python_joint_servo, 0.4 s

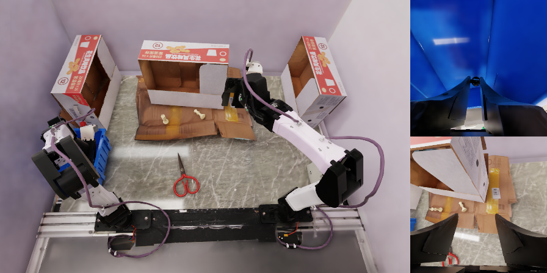R joints 31 82 71 -19 17 23, 383 -117 259, 87 17 -45, 9 -98 -20, 83. L joints 35 93 57 -51 11 37, 216 446 45, 15 -12 -98, -4 -99 12, 23. Camera -191 45 943, 50 -6 -86, -5 -100 4
right.servo_j([0.547, 1.431, 1.241, -0.337, 0.301, 0.397])
right.gripper.move(0.083)
left.servo_j([0.617, 1.627, 0.994, -0.895, 0.190, 0.645])
left.gripper.move(0.023)

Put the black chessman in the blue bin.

left.servo_j([0.619, 1.616, 1.020, -0.818, 0.155, 0.663])
left.gripper.move(0.035)
